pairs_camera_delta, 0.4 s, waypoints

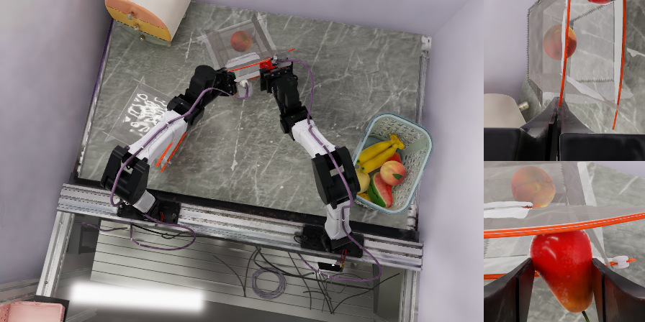R 93 -299 1336, -27 -85 45, 96 -28 5, 55. L -51 -280 1271, 56 -58 59, 24 80 55, 2. Camera 1371, 0 -20 -98

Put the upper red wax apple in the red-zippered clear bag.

R: position x=-8 y=-24 z=+30 rotation rx=-0.1 ry=+0.0 rz=-0.2 grip=-7 | L: position x=+2 y=+0 z=-2 rotation rx=+0.2 ry=+0.6 rz=+0.6 grip=-2
